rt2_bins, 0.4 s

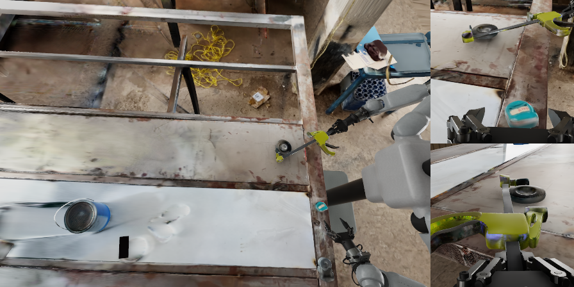R 243 -309 37, 79 46 -40, 49 -87 -5, 18. L 324 216 124, 14 -81 -57, -98 -18 0, 85. Camera 928 285 1343, 2 -36 -93, -100 -4 0

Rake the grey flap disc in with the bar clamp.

0 74 107 128 126 128 117 255 128 128 128 128 128 128 9
